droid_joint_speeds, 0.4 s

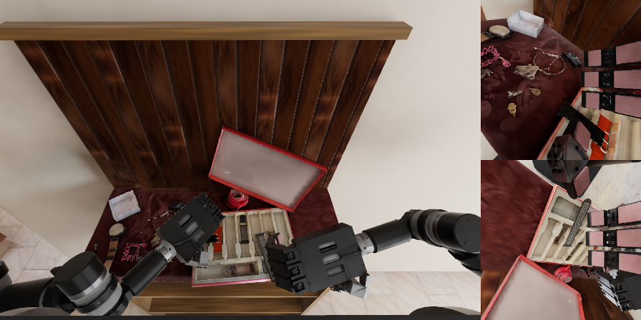R joints 143 -50 -144 -115 -51 -51 86, 324 -148 103, -48 33 -81, 51 86 5, 48, tips -26 91 161, -29 139 166, -35 162 143, -32 181 117. L joints 40 71 162 119 11 -59 151, 440 132 52, 8 -59 -80, -99 -15 2, 39, tips -22 -99 157, -33 -134 152, -40 -156 129, -37 -175 103. Torso joints 154. Base. Camera 111 0 741, 69 0 -73, 0 -100 0

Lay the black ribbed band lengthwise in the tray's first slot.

[0.00, 0.00, 0.00, 0.00, 0.00, 0.00, 0.00, 0.59, 0.000, 0.000, 0.000, 0.000, 0.000, 0.000, 0.000, 0.000, 0.000, 0.000, 0.000, 0.000, 0.31, 0.05, -0.15, -0.21, 0.24, 0.28, 0.08, 0.68, 0.000, 0.000, 0.000, 0.000, 0.000, 0.000, 0.000, 0.000, 0.000, 0.000, 0.000, 0.000, 0.000, 0.000, 0.000, -0.003]
